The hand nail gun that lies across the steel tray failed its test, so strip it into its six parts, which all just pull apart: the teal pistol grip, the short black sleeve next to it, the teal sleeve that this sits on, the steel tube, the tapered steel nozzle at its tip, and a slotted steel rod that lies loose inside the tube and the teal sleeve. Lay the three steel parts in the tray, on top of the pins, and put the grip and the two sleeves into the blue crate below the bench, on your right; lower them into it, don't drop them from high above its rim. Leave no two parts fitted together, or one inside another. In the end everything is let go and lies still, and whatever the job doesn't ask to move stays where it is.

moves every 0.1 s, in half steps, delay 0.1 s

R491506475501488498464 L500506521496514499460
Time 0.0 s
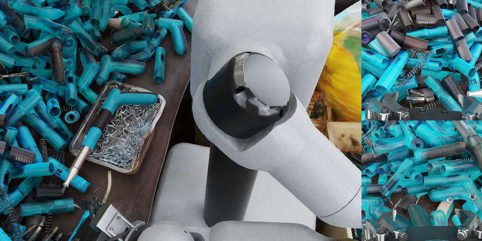C555 R477708492417555500500500600088e620657461 L440710336428557540547498588088e583661299

R484514450505474495464 L501512541491530498460
R481516439504470493474 L501514548491536496471
R482516441504470493492e481478582 L500516546491534496489e430476413
R482516441505470495500e476474587 L498516546491534496500e424472413
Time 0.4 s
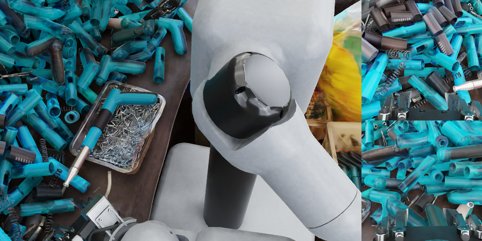C555 R474710483420559487483497598052e618655470 L440712343438560550564502577049e575660289

R484520440504470493500 L503520549491534496500
R484520440504470493500 L501518549491534496500
R482516443505470495500 L501516548491536496500e403476433
R484518442504470493500 L500516546489536497500e393468434
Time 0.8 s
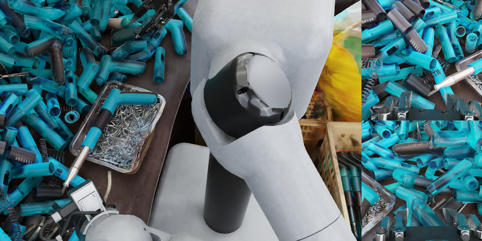C555 R470713471427563472461495592052e611652488 L440715353453565559581504559048e558656274

R482518443504470493500e436480590 L502518545489534497500
R482516443505470495500e426474593 L503516547491534496500
R484518442506470492500 L501516548491534496500
R482518441504470493500 L499516548491536496500e364448465
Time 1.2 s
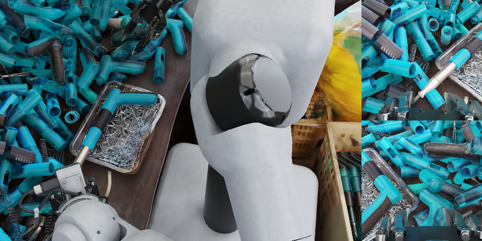C555 R466716459438567460442495581052e597649505 L441718363470571564593506536048e535650263

R480516443505470495500 L501514548491536496500e354434474
R483518445505470495500e391468572 L499518540487534497500
R483516445506470492500e390482559 L499518542489534497500
R481518447507470494500 L496514545491534498500
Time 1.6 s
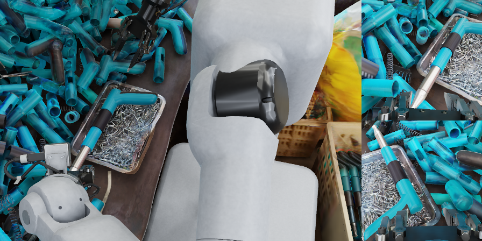C555 R462720447452571449425496566052e578647519 L442722372489576564599505511048e509644260

R479514446505470495500 L492510552494534500500
R477512448505474495500 L491508550494530500500
R478508458503478497500 L491506542493524498500
R484508465501482498500e443530497 L494506533496520499500
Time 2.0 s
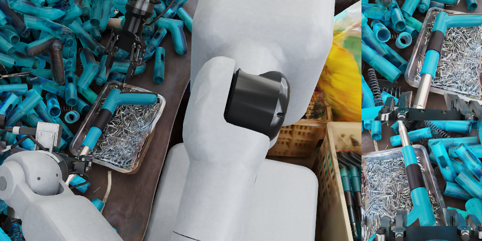C555 R459722436466575444413497549052e562656520 L442724381505580560599503487048e496657268

R489506484501492498500e464508504 L493502519498512501500
R492506488503492497500 L498504515498510499500
R495508483503490497500 L498504515498510499500
R493504483501492498500 L498504517498510499500e469502515
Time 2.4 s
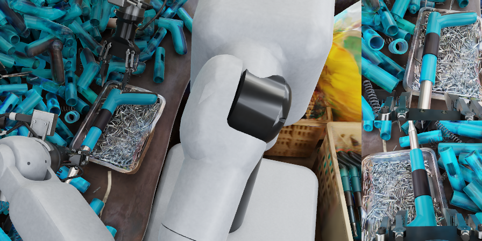C555 R457724432472577442409498541052e554661520 L441725385512582557597502477048e489662273

R494506487499494498500 L497504513498508501500e472496512
R495506489500494500500 L499504511498508501500
R497504488501494498500e476496504 L501504510498508499500
R497502488501494498500e472494506 L499502513498508499500
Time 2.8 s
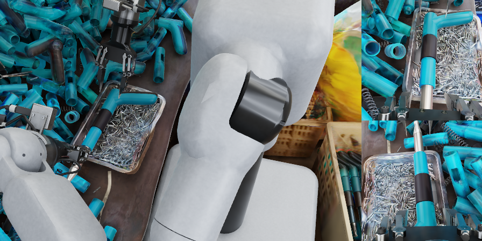C555 R456724429476577441407499536052e549663519 L441726387515582554596501471048e484662275

R494504493502494499500 L499502513498506499500
R498506494 L500502508e484490502
Le491486496
L497502497
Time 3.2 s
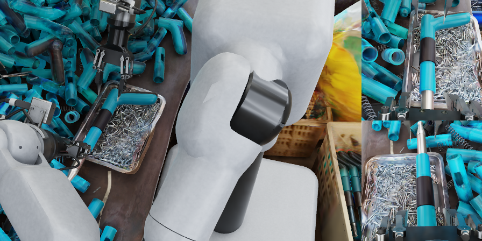C555 R455725427479578441406499533052e545663519 L441726389518583553595500468048e481663277

hold
hold
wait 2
R497516497 L503516510
R496532493 L508534521
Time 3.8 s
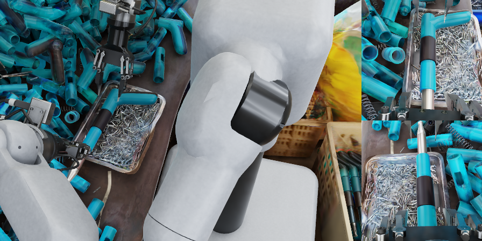C555 R455725427479578441406499533052e545664519 L441727389518583553595500468048e481662278

R498538492 L513540525
R500534494499498498500 L512534522
R499528496 L509526516
R499516498 L505516509
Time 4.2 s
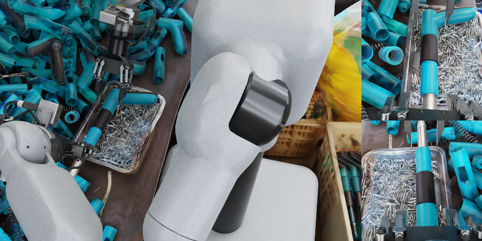C555 R454732426479578440405499532052e544666517 L442733393518583553595500468048e480666280

R499510498 L505514509
R499512498e493494504 L503514510
R499514498e493492504 L507514511502498499500
R500512500 L505512509
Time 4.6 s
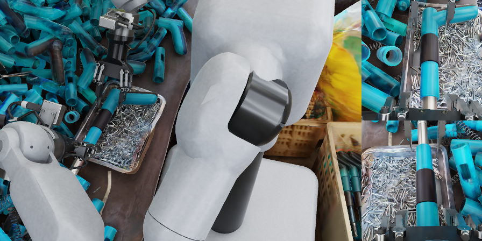C555 R454735425479578440405500532052e543667517 L443736395517583553595500468048e480668281

R500510500 L507512509
R499510498 L505510509
R499512498 L504512507
R501508498 L504508505
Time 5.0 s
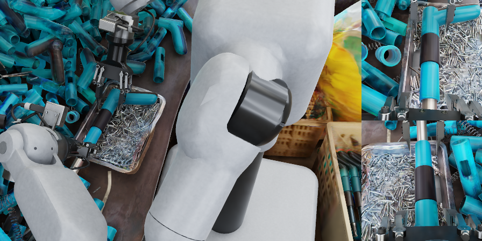C555 R454737425479578440405499532052e543667517 L444738396517583554595500469048e481669282

L503504503
Le494494500
Le494494500
hold
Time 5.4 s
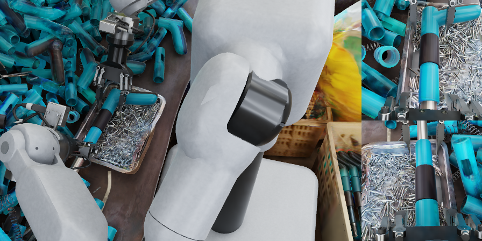C555 R454737425480578440405500532052e543667517 L444739397517583554595500469048e480669282

hold
hold
R500500500500500500460 L498500501500500500460
R500500500500498500460 L500500500500500500460
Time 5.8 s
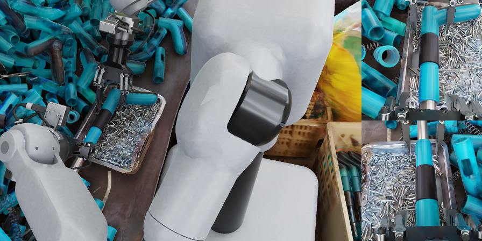C555 R454737425480578440405500532046e543667517 L444739397517583554595500469042e480669282

R500500500500500500460 L500500500500500500463
R500500500500500500467 L500500500500500500471
R500500500500500500467 L500500500500500500471
R500500500500500500467 L500500500500500500471
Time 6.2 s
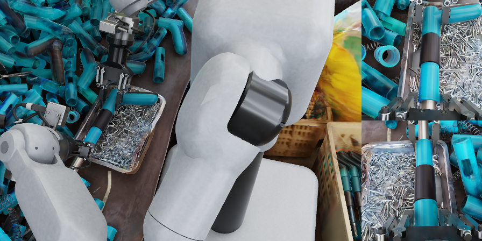C555 R454737425480578440405500532034e543667517 L444739397517583554595500469029e480668282

R500474500 L500478500
R500450500 L500454500504500499490
R496434501 L496440501508500500490
R494432500 L494440502508500500490
R496460501 L496462501
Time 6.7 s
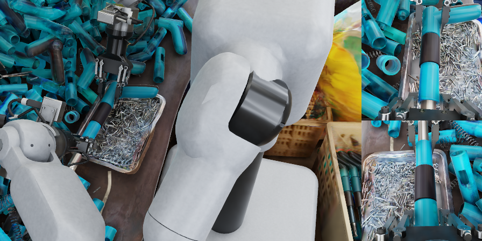C555 R454729425480578440405500532034e542665518 L445731397519581556595500469029e480666280

R496484501 L496484501
hold
hold
R509498526
R519500555
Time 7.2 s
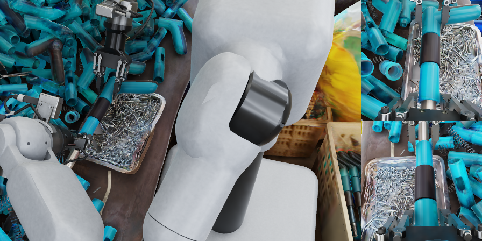C555 R454725425480578440405500532034e543662519 L444728397519580557595500469029e480665280

R530504564
R538504556504500499490
R552504544
R557502534504500499490
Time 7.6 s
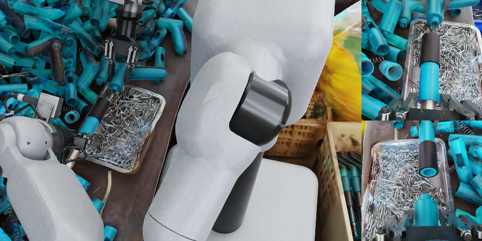C555 R461726437480578441405499532034e552652524 L444728397518580557595500469029e480665280

R564506530505500496490
R562504529506498498490
R562504531506498498490
R562504531506498498490 Le493490498
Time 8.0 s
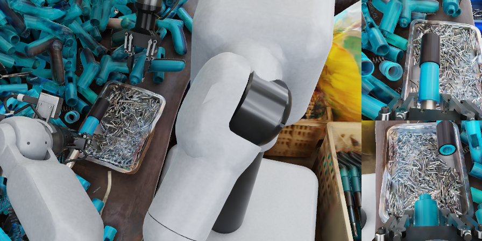C555 R475727445481581445405499532034e560633528 L444728397518580557595500469029e480665279

R562506531 Le491488496
R564506530503500497490
R567508531505500496490
R566506529505498496490
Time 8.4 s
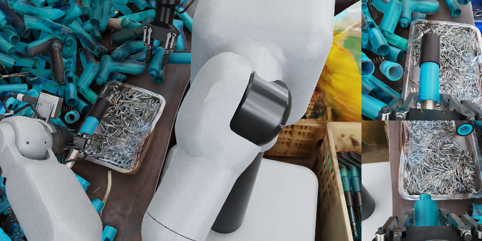C555 R485727452481583447405498532034e562616528 L444728397518580557595500469029e479664279

R568506529505500496490
R567506531505500496490
R569506531505500495490
R565506532505500496490
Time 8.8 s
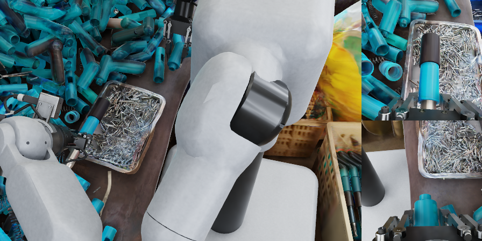C555 R498728459483585451405499531034e561598526 L444728397518580557595500469029e479664279

R565508532505498496490
R563510532505500496490
R560514535506500498490e475458486 Le493490498
R560518537e475468490 Le493488498
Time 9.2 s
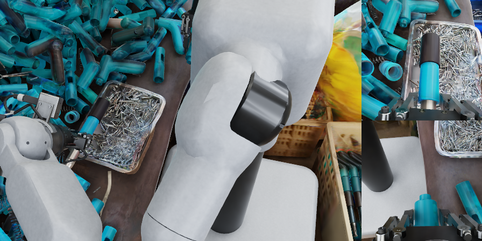C555 R510730466484587454405498531034e559587523 L444728397518580557595500469029e479663279

R555526543505500495490
R551530548507502496490
R542534547506500498490
R542538548505500496490
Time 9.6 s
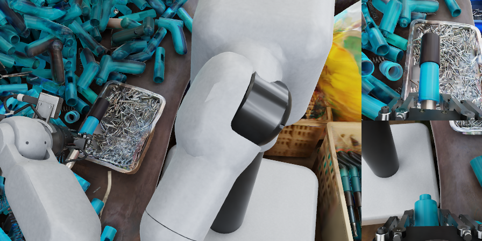C555 R520735474485589457405499531034e556584522 L444728397518580557595500469029e479662279

R533542551505500496490
R531544552505500496490
R528546550506500498490
R530546550506500498490
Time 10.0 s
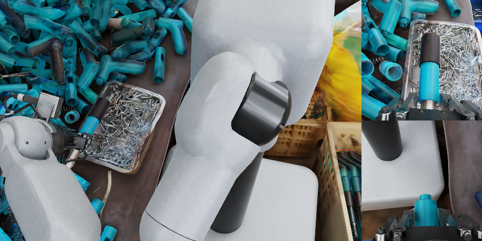C555 R527743484487591461405499530034e556588524 L444728397518580557595500469029e478662279

R530544550505502496490 Le493488498
R529544552505502496490 Le493488498
R528546550506500498490
R529546552506500498490
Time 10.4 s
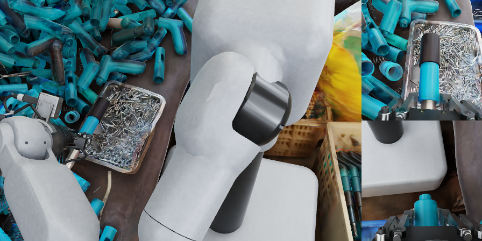C555 R532752493488593464405499530034e557595526 L444728397518580557595500469029e478661278

R530546550506500498490
R531546552506500498490
R530544550505500496490
R529544554505500496490
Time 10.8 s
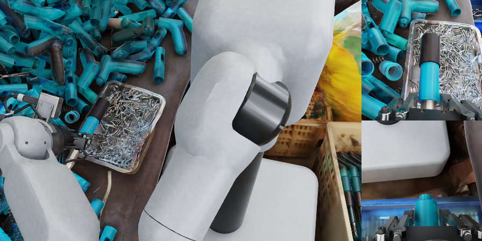C555 R538761503489594468405499530034e558602527 L444728397518580557595500469029e478661278

R529546552506500498490 L515502519
R531546552506500498490 L533504537
R532546549506500498490 L549504549e488516518
R528550550508500498490 L551504548e487516520
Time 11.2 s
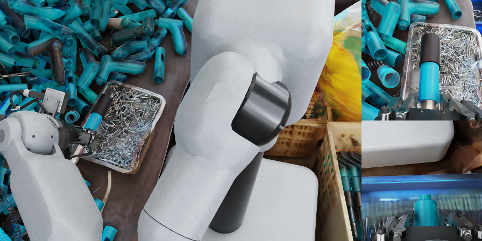C555 R543771513490595471405499530034e560611528 L447729401517580557595501470029e477662280

R526554543505500496490 L549502549
R523556539505500496490 L547500549
R516560537 L547502549
R513562534 L547504549
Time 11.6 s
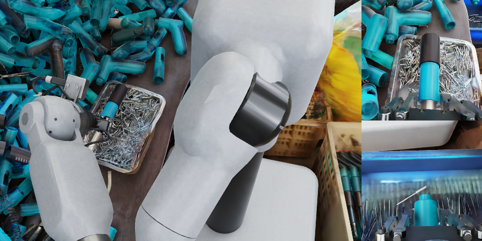C555 R548782520492596474405500530034e563621528 L456729410518580557595500470029e474666284

R509564526 L549504549
R507566525 L549502549
R503568520 L547504543e404412527
R502568516e525576477 L541506536497504503490e415426538
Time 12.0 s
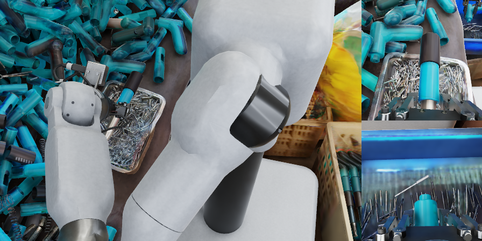C555 R550795524492596474405500530034e566635526 L465730421518579558596500471029e467663289

R499540513e520544482 L528506519496504501490
R503534512 L528502519
R505540511 L526502526
R501542502 L533500530
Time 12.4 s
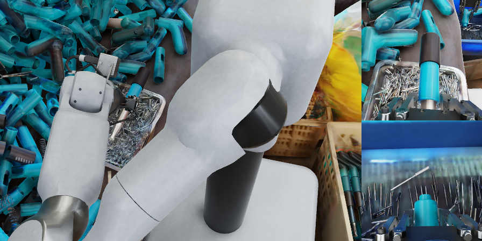C555 R550806526492596475405500530034e568647522 L471731426518580557596499470029e455654295

R500522506 L519500517
R501518510 L516502512
R502522506 L516500514e477480521
R500522500 L519500516e473476524
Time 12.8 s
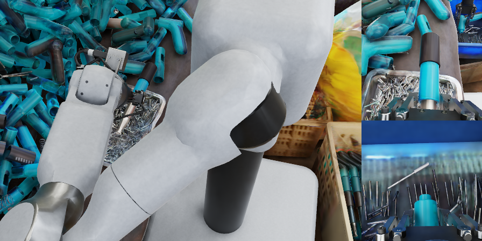C555 R550811527492596475405499530034e568653520 L473732429518580557595499470029e452652299

R501518504 L514500513
R503514503 L513500509
R504514501 L511500509e480478518
R502512501 L513500511e475470523
